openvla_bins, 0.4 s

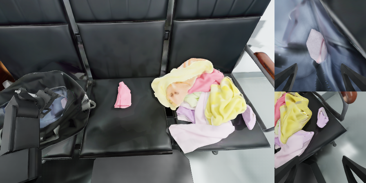R 529 233 395, 20 -19 96, 85 51 -8, 82. L -423 55 617, 5 4 100, 56 -83 1, 83. Base. Camera 695, 0 -51 -86

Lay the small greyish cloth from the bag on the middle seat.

128 128 128 128 128 128 213 132 132 137 124 131 126 215 128 128 128
